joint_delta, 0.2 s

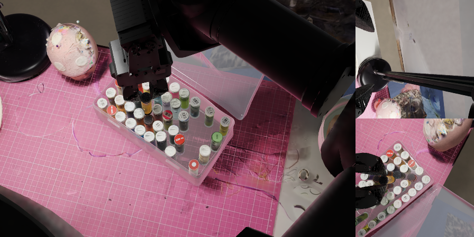R joints -64 -29 79 -90 -138 55 -73, 382 -55 95, 5 3 -100, 44 -90 -1, 16. L joints 20 10 28 -154 -14 75 -55, 376 337 235, 78 -22 -59, -27 -96 0, 92. Camera 40 -198 865, 37 10 -92, 22 -98 -1

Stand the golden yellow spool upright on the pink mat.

R473493517486480491496493
